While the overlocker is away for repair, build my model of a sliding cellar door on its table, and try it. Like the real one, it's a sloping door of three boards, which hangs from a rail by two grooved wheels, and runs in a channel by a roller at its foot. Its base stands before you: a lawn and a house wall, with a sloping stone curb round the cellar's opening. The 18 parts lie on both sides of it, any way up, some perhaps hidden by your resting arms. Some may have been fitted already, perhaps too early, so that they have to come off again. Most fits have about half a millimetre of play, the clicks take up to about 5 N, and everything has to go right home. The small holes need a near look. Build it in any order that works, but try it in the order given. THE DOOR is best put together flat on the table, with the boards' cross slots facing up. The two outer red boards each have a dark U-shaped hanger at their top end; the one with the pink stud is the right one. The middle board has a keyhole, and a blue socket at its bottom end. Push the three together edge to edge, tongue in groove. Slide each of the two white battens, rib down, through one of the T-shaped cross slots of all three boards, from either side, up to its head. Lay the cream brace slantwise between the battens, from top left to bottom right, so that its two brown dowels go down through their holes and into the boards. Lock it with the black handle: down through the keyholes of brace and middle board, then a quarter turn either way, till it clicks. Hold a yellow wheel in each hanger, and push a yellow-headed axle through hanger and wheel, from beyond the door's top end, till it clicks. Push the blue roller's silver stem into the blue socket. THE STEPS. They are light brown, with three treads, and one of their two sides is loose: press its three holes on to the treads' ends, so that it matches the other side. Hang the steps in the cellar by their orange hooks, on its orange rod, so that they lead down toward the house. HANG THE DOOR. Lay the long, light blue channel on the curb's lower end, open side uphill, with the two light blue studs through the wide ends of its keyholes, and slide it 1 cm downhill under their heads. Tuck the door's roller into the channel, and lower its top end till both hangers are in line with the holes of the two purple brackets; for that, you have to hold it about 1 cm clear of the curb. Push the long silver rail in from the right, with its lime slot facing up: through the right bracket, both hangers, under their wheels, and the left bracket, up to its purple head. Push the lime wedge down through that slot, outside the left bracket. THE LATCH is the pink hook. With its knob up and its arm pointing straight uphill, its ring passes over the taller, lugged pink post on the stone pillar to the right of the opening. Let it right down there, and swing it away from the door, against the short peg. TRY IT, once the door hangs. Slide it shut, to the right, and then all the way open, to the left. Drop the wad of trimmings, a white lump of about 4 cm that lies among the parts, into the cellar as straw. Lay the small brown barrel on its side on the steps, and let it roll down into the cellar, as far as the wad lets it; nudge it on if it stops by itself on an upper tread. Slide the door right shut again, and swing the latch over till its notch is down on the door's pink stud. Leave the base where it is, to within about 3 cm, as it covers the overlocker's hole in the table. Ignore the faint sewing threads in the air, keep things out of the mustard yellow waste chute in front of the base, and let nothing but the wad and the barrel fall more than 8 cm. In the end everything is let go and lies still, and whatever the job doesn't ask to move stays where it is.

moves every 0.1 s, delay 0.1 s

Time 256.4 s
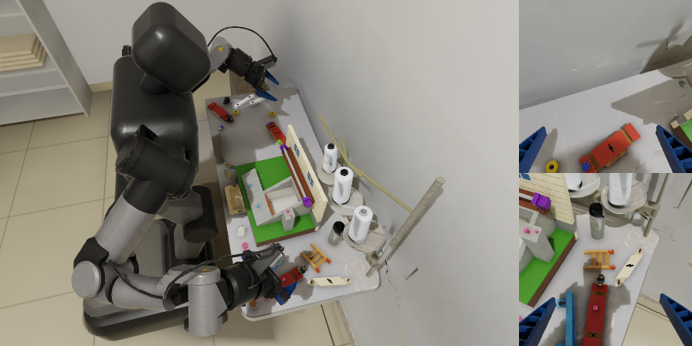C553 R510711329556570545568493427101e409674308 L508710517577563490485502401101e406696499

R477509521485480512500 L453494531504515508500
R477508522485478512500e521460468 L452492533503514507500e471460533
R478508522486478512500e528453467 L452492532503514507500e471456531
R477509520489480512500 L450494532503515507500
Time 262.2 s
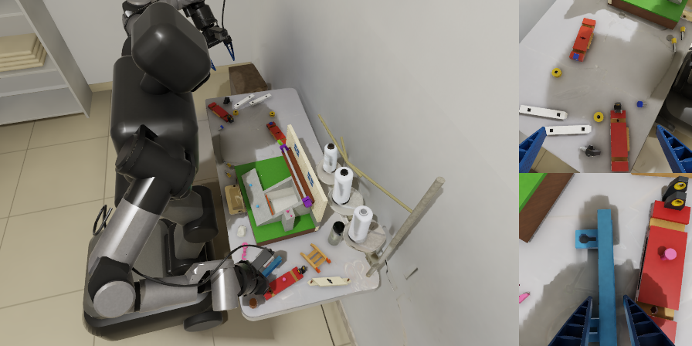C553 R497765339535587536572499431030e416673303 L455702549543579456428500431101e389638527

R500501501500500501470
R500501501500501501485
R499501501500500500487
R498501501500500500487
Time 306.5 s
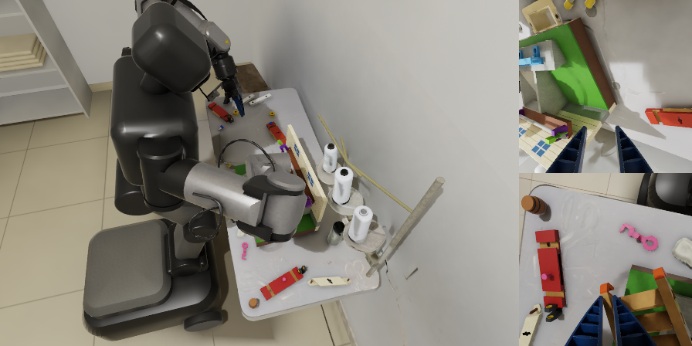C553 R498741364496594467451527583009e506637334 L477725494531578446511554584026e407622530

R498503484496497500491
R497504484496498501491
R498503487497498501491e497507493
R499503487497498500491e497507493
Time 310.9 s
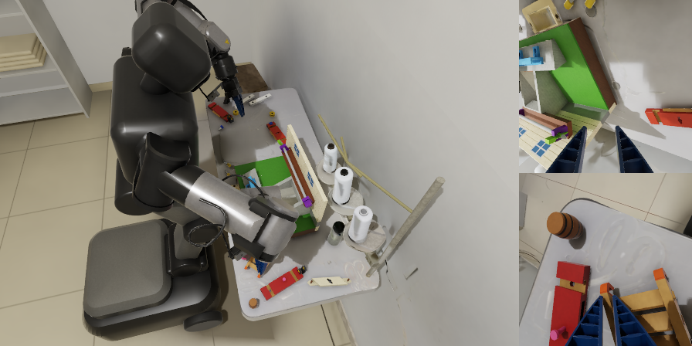C553 R496763342501585448439542567009e502657331 L477725494531578446511554584026e407622530

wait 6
R500502500
R500503500
R499503499
R499504499
R500504500
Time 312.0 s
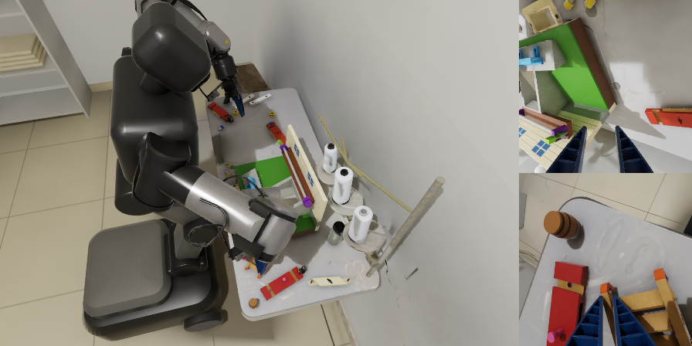C553 R496764341501585448439542567009e502658331 L477725494531578446511554584026e407622530

R500504500
R500502500
R500502500
R500503500e497506497
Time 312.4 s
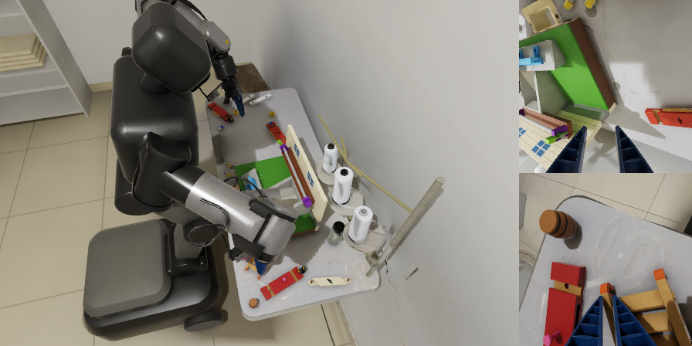C553 R496766341501585448439542567009e502659331 L477725494531578446511554584026e407622530

R500502500e496506497
R499501500500500500514
R499501500500500500514
R499501500500500500510
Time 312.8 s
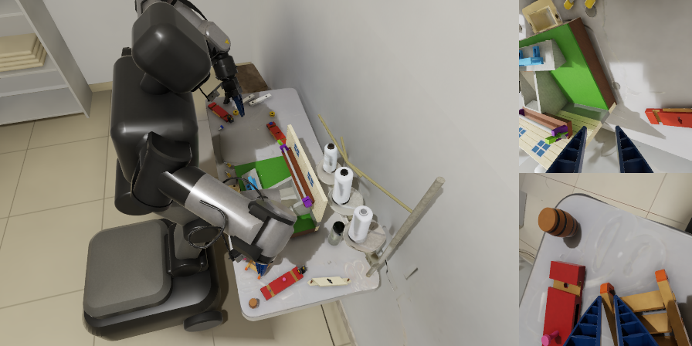C553 R496766341501585447439542567020e501660331 L477725494531578446511554584026e407622530

hold
hold
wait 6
R500496503
R500491505
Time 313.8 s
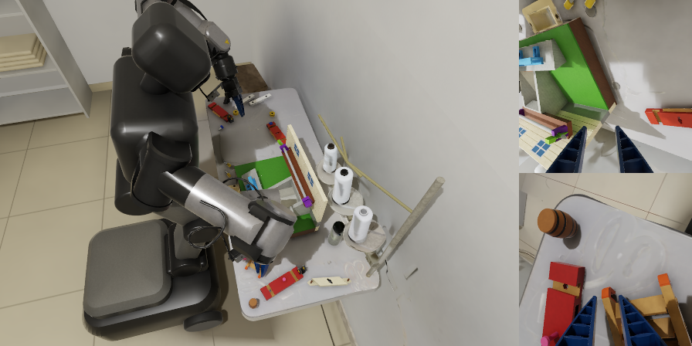C553 R496766342501585448439542567021e501659330 L477725494531578446511554584026e407622530

R500486507505498499500
R500484506509496497500
R499487500516493495500
R497492496522491494500
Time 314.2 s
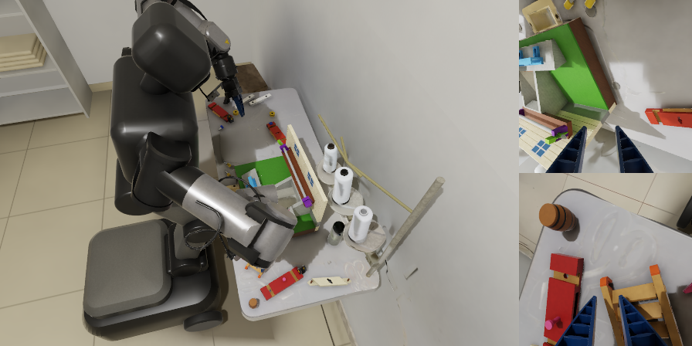C553 R497761346509592462436534569021e497653321 L477725494531578446511554584026e407622530

R493495487523491494500
R492497485524490493500e440470438
R491498483524490492500e437470448
R490499481524492492500
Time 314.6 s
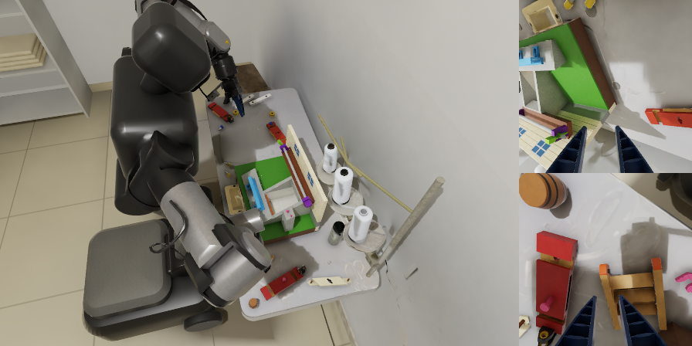C553 R497760345524597504427516566021e480642301 L477725494531578446511554584026e407622530

R491500479521492495500
R492502482511495495500
R496499485518493490500e419515478
R494498479524492487500e412519482
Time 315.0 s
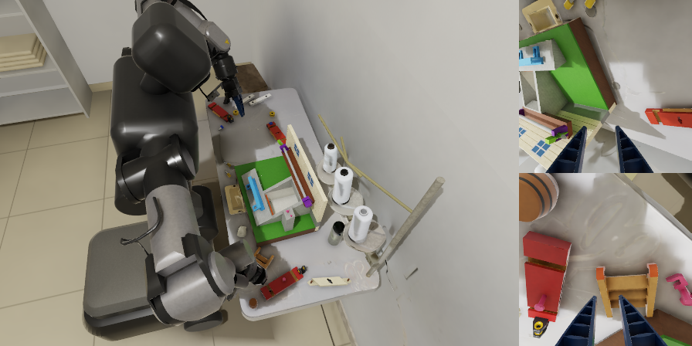C553 R494761346527592528421504561021e462640292 L477725494531578446511554584026e407622530

R497495466527492484500e414522487
R499493454522495484500e429516492
R499494449514499487500e451511497
R497498466505502494500e477504499
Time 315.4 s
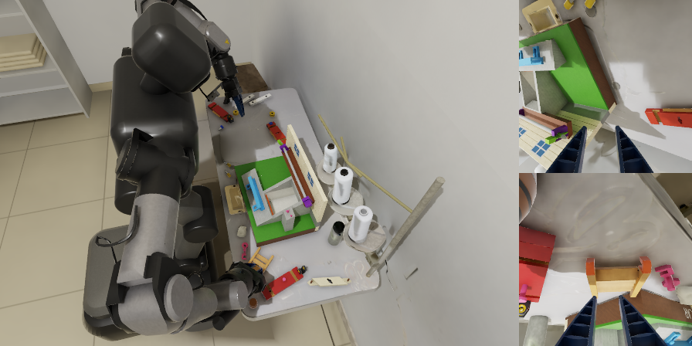C553 R493759340535575556415500553021e446646289 L477725494531578446511554584026e407622530

R500501489
R502499500
hold
hold
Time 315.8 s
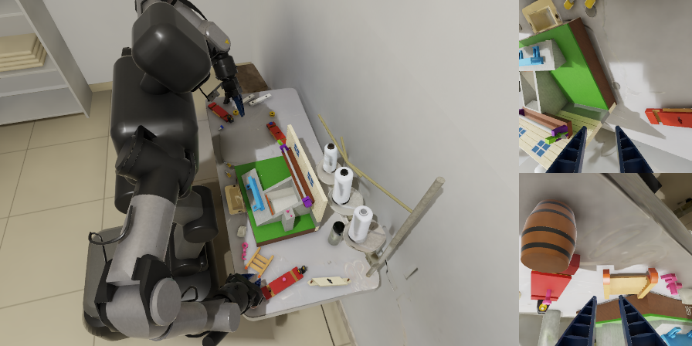C553 R493759337537575556416501554021e442647289 L477725494531578446511554584026e407622530

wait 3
R499500505500500500540
R497501511501500500540
R495501515502500500540
R495501513501499500522
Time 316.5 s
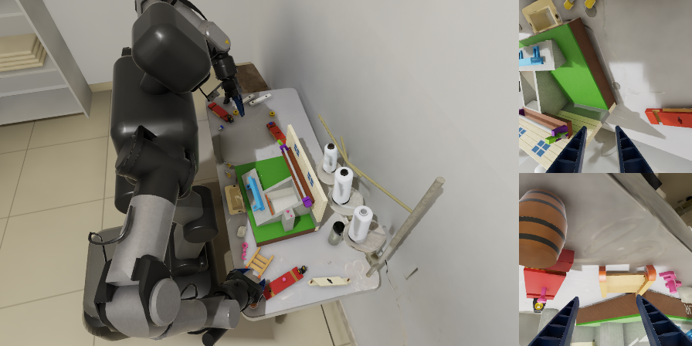C553 R492760340537574556416500554068e442648289 L477725494531578446511554584026e407622530

R497502513501499501509e507501500
R498503512e509502500
R498503512
R498502510
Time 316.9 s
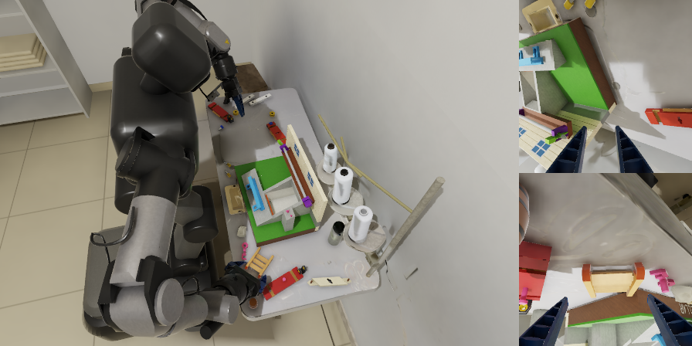C553 R491761345536574557416499554077e443649289 L477725494531578446511554584026e407622530

R500503508
R502505506
R503506505e509505501
R503506503e510505501
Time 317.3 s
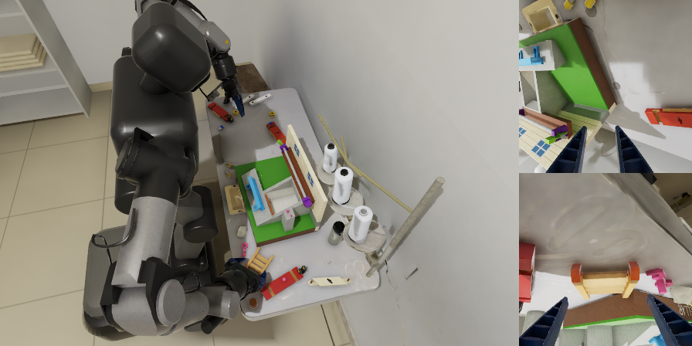C553 R492762348536574557416499554077e444651289 L477725494531578446511554584026e407622530

R502506503
R502504502
R502504502
R501504502
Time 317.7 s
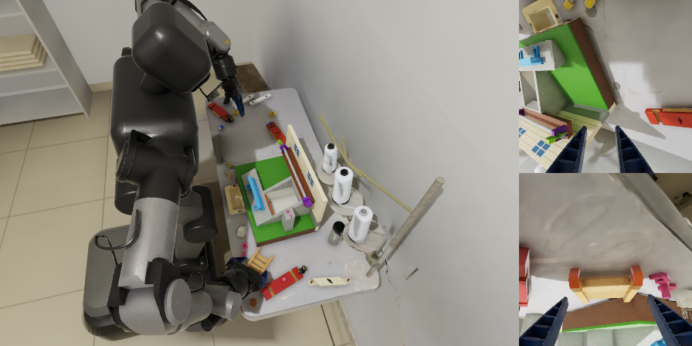C553 R492764349536574557416499554077e446653290 L477725494531578446511554584026e407622530

R501504502
R501504502
R502504502
R501503502
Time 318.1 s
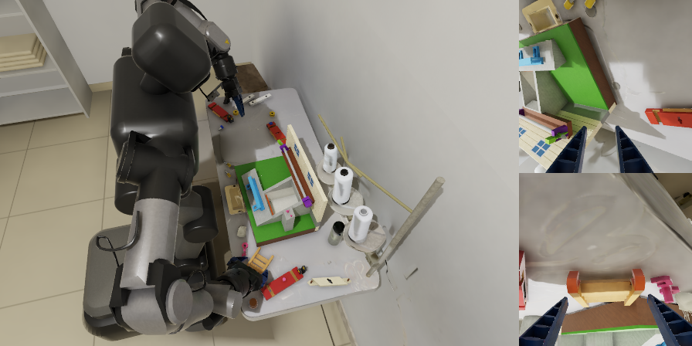C553 R493765350536574557416499554077e446654290 L477725494531578446511554584026e407622530

R501503501
R501504501
R501504501
R501503502
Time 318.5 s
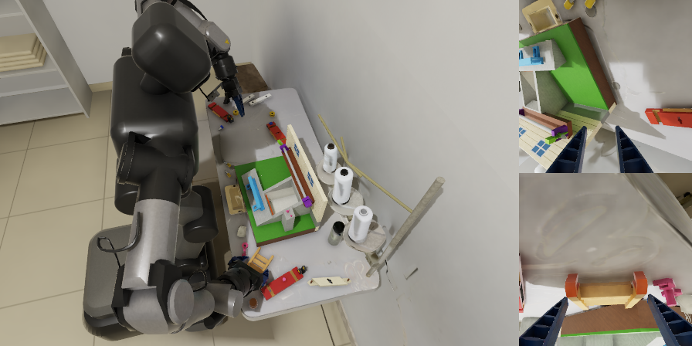C553 R493766351536574557416499554077e446655291 L477725494531578446511554584026e407622530

R501503502
R502503502
R501504501
R501503501
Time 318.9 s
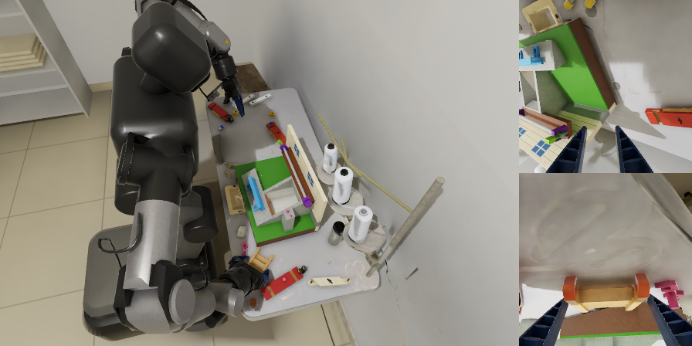C553 R494767352536574557416499554077e447656291 L477725494531578446511554584026e407622530

R500502500500500500460
R500501500500500500460
R500501500500500500460
R499501500500500500460
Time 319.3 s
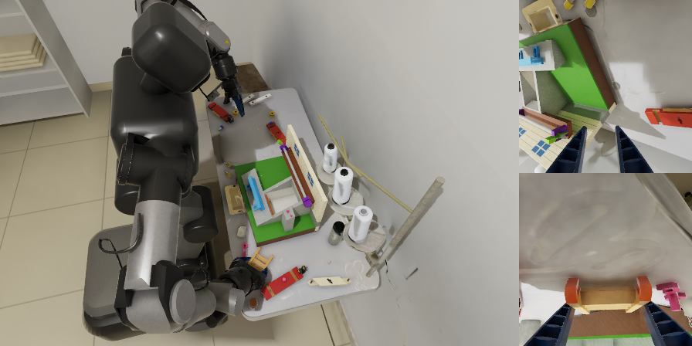C553 R494767352536574557416499554061e447657291 L477725494531578446511554584026e407622530

R499501500500500500460
R500500500500500500460e504499500
R500500499e504498500
hold
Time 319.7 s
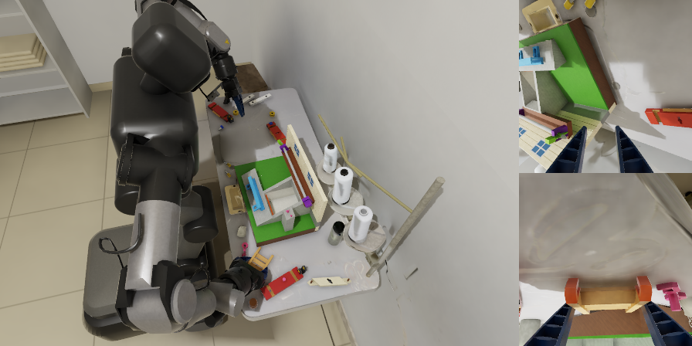C553 R494767352536574557416499554061e447657291 L477725494531578446511554584026e407622530

hold
hold
hold
hold
